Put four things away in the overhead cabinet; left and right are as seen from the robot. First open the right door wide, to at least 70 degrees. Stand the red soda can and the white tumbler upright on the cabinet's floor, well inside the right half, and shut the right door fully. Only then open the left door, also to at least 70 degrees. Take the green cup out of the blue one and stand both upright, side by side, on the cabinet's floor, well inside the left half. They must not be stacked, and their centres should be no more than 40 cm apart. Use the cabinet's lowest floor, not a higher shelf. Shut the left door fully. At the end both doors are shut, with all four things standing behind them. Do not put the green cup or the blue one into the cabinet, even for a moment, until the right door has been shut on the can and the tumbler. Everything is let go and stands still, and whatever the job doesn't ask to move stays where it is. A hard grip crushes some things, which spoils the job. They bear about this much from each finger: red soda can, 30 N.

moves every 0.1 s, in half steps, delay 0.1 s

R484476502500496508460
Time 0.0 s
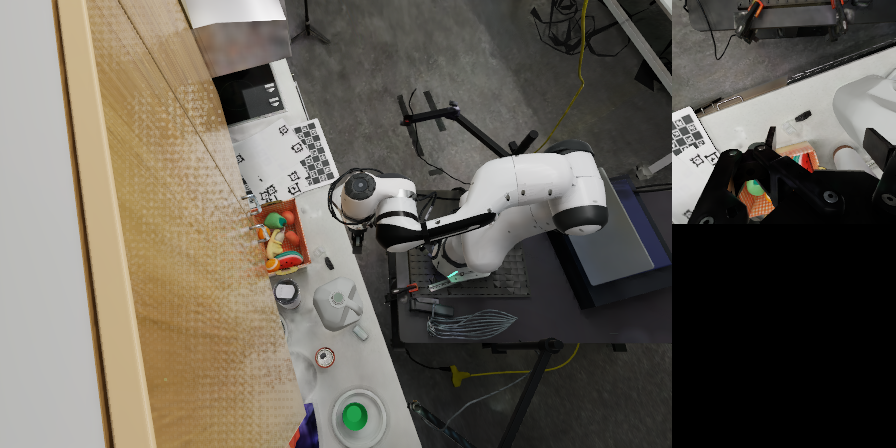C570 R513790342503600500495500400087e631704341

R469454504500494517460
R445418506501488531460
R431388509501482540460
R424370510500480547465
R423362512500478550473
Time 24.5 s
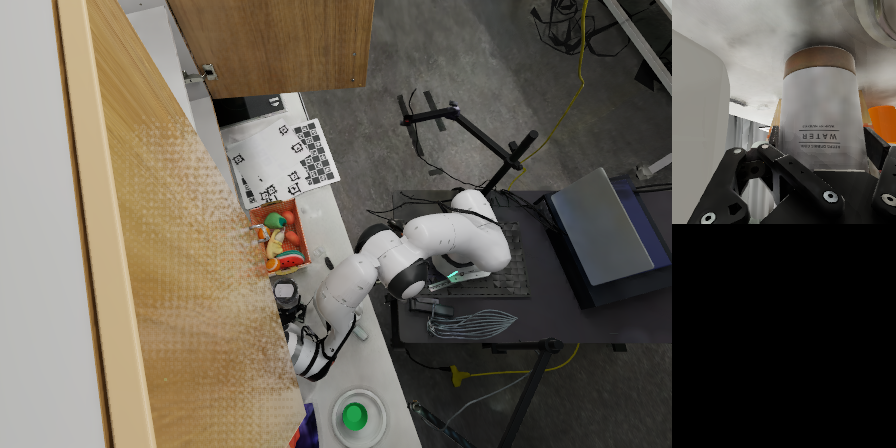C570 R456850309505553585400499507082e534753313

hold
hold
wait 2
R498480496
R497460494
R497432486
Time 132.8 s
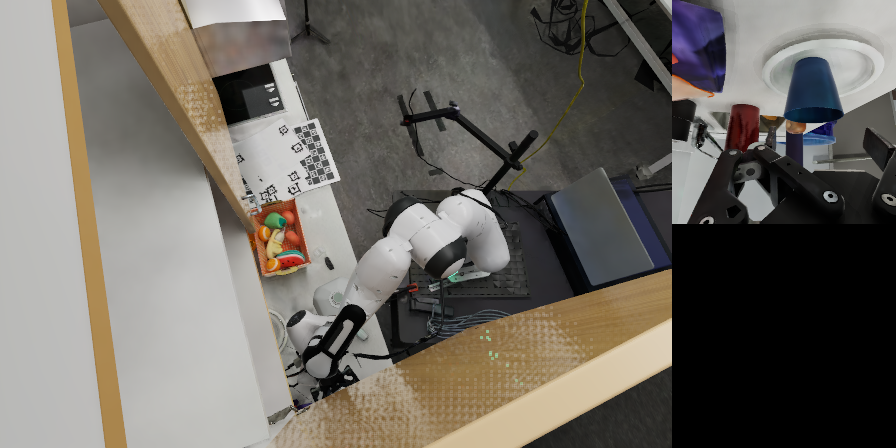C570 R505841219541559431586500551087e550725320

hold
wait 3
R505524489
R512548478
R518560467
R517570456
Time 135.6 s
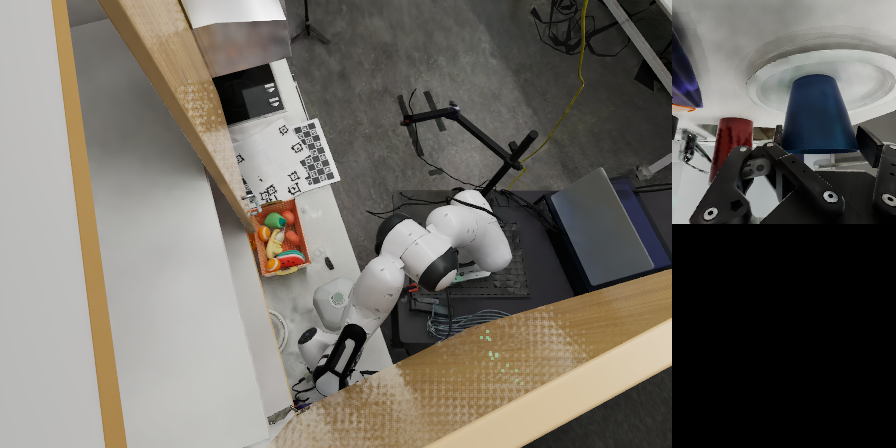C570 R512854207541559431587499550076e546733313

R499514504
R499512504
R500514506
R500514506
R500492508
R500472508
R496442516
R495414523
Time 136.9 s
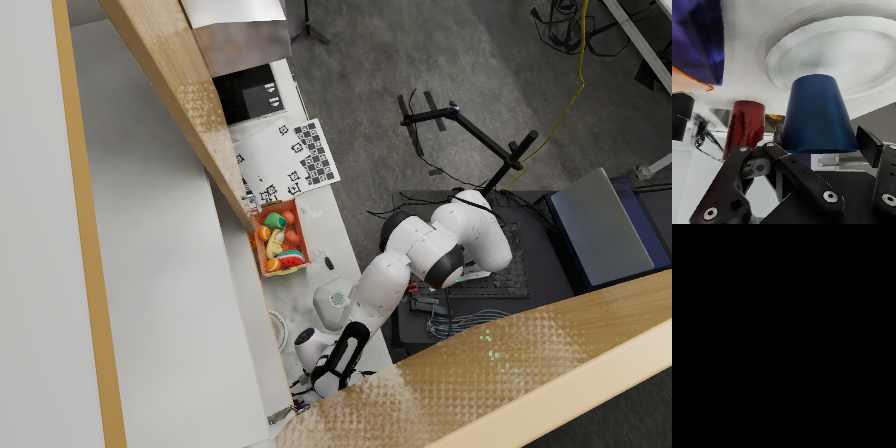C570 R508845205538559429587503549076e548729314

R519482529506498494490
R512484519
R506488511
R502494504
hold
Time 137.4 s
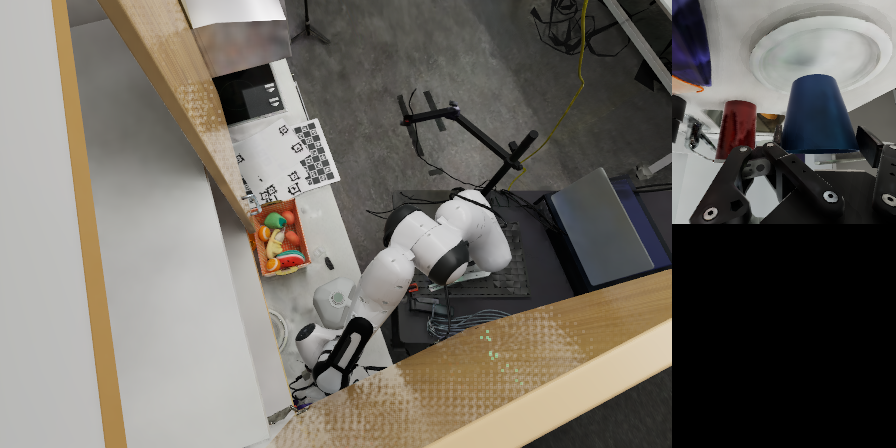C570 R511843209540560431587499550076e550726316

R499504499
R498506496
R498504496
R497504494
R497504494
R497504494
R497504494
R497504494
R497504494
R497504494
R497504494
R496502496
R496502496
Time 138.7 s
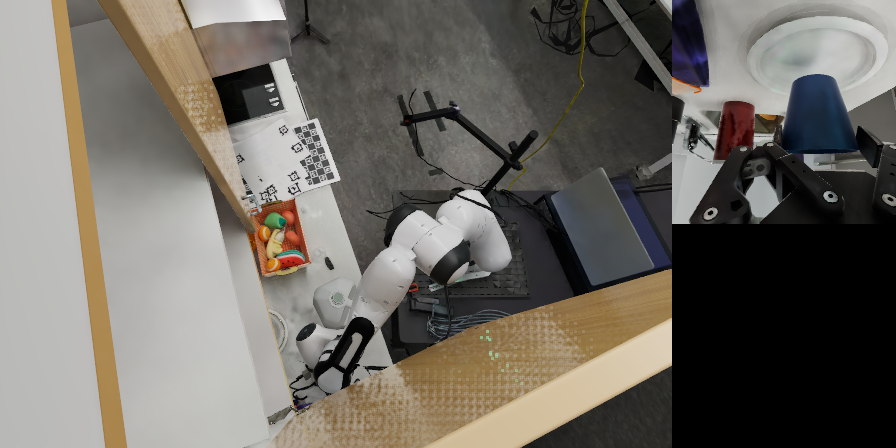C570 R511843210541560431587499550076e551726316

R496500496
R497500497
hold
hold
hold
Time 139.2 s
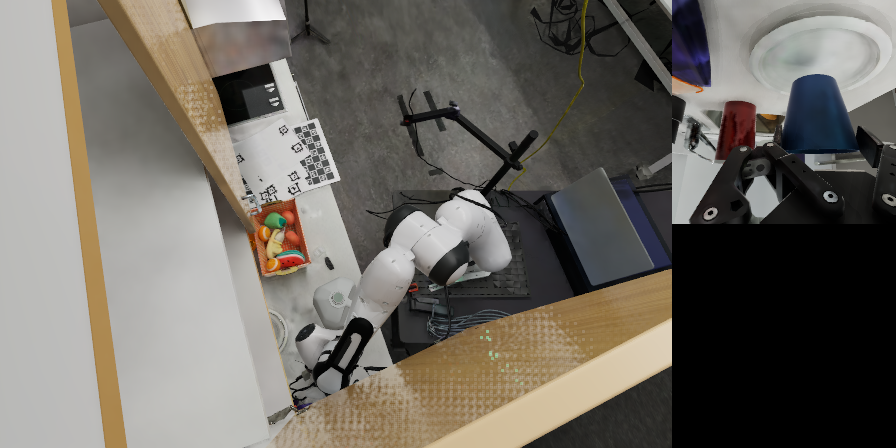C570 R511843209540560431587499550076e551726316

hold
R492478509500506500490
R483456517500514500490
R471418533501526501490
R464384549501536501490
R465360569504544501490
R471352583507548501490
R477352591508548500490
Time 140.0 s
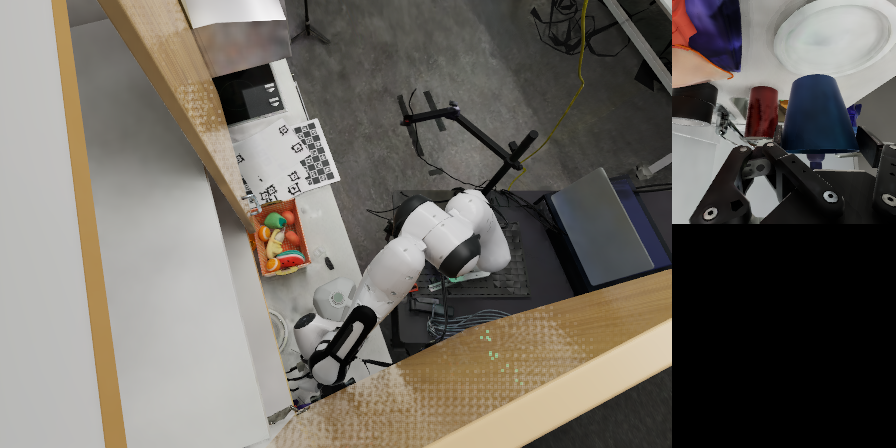C570 R502828212530558424593500537076e557719320

R481358595508550500490
R481362598508550500490
R483368599508552500490
R484370601507552498490
R484372601507552498490
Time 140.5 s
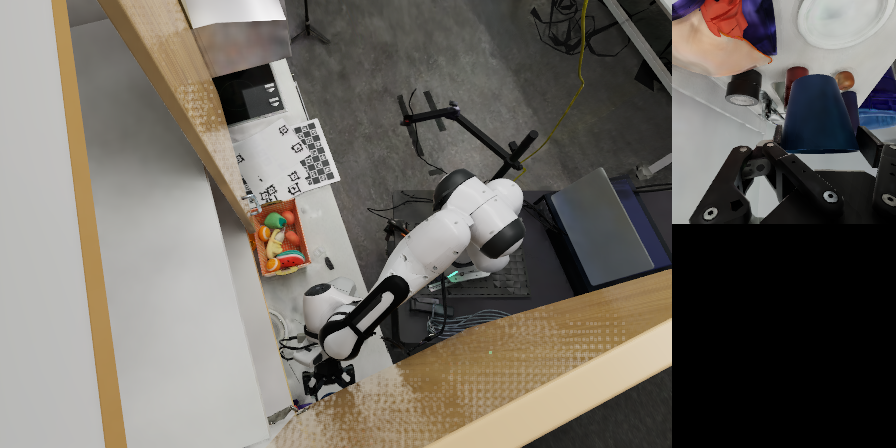C570 R494801224508559420599500511076e578706328

R484372601507552498490
R484374601506552497490
R484378604507552498490
R484382607507552498490
R484384607507552498490
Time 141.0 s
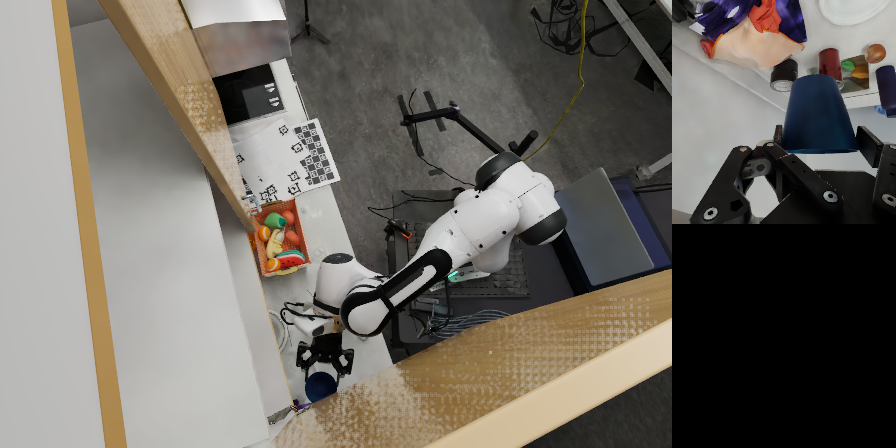C570 R487774238486560421598499482076e599700334

R483386605507552498490
R482388607507554498490
R482388607506554497490
R479388607506556497490
R477388605506558497490
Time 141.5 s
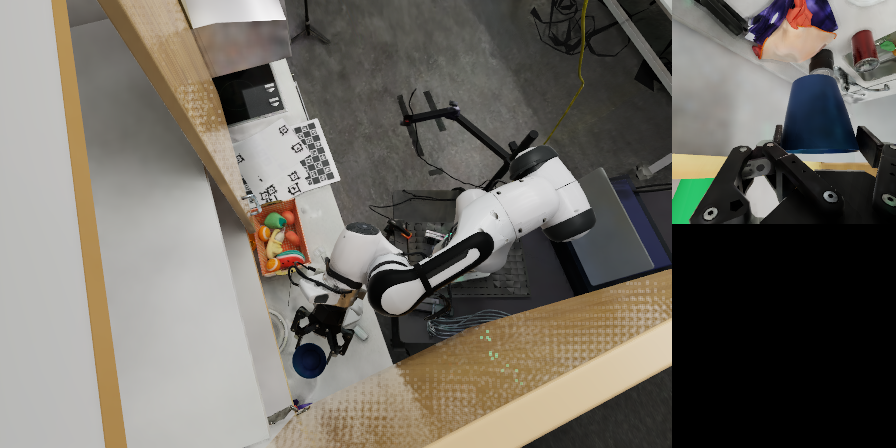C570 R481750254465562430589499455075e616701336

R473388601504560498490
R471392597504560498490
R466408589503558497490
R460422583504556496490
R444448571504550496490
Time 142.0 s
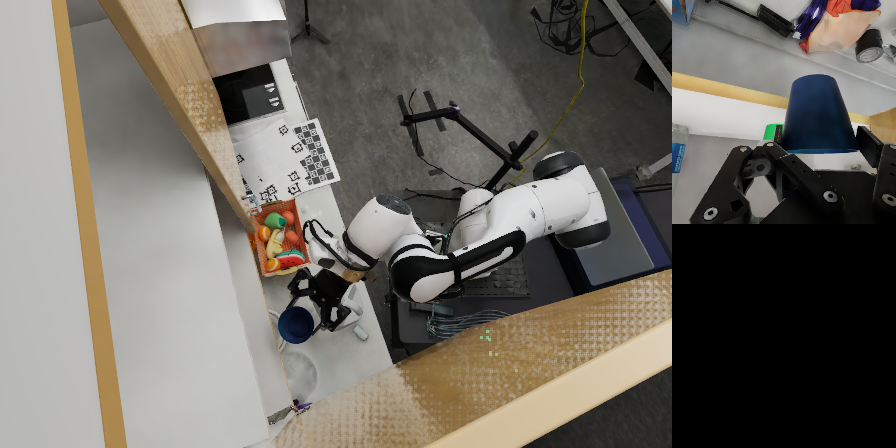C570 R475727272443562446569500427075e626703332

R428466558503544494490
R435484540501534496490
R420494526501524496490
R407498517500520497490
R391500513499518499490
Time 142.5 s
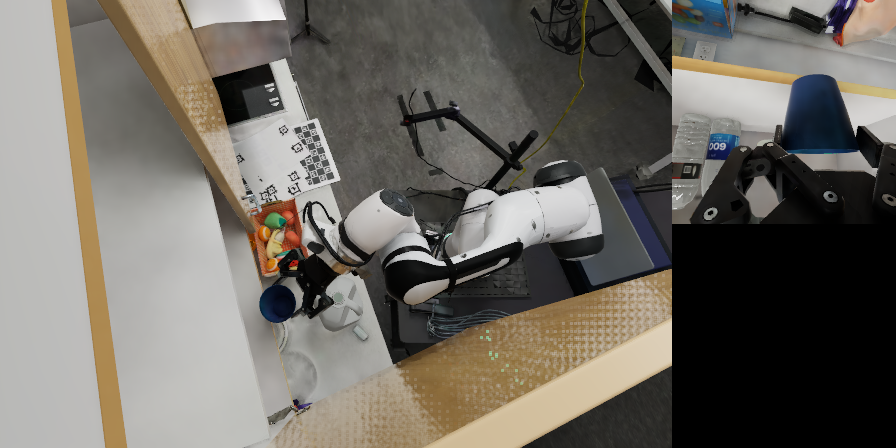C570 R466721281435564460552500415075e623703327

R408500507500514500490
R405502501499510501490
R401500500499508501490
R392500497499508501490
R409500497497506500490
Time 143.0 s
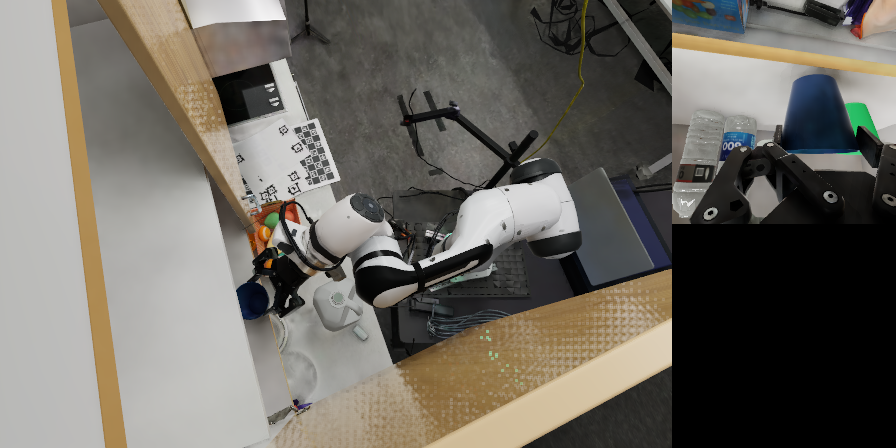C570 R451722282433565465547501412075e609701328

R409502494496504502490
R415500494496504502490
R419500492496504502490
R428500492494504503490
R438500493494504503490
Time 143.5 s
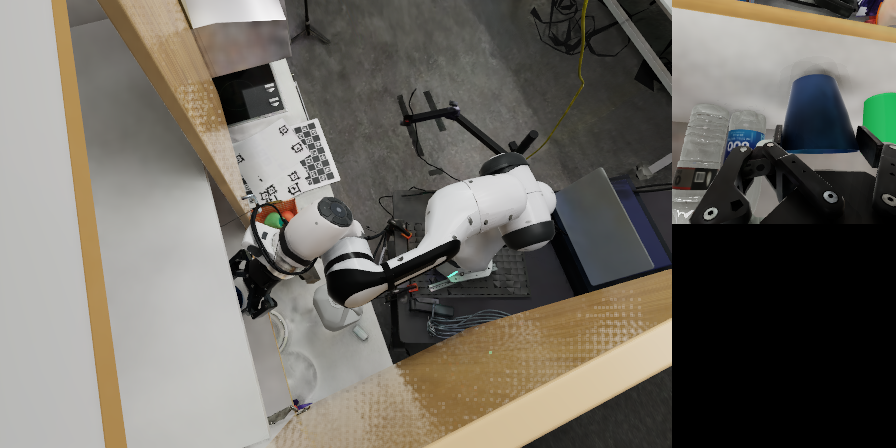C570 R437724282433566466547501412075e594701332

R448502494494504503490
R456502494496504502490
R464500494
R473498494
R480500495494502503490
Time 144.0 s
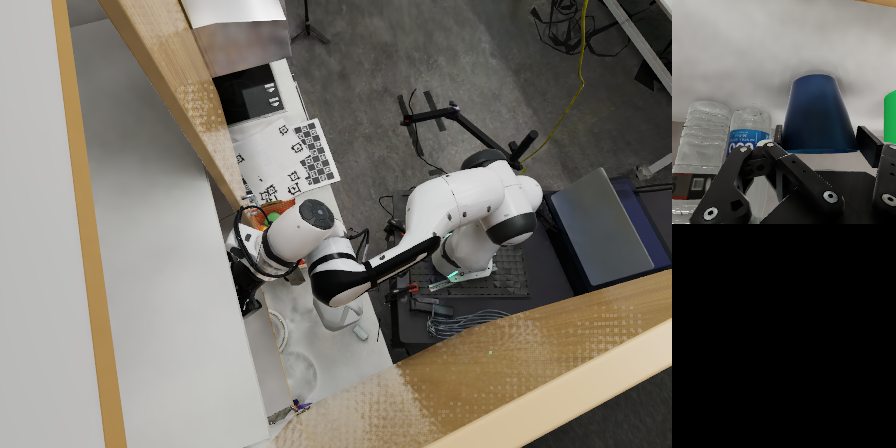C570 R430725282433566466546501411075e586702335

R484506496494502503490
R487506496
R490510496
R493512496
R496512496
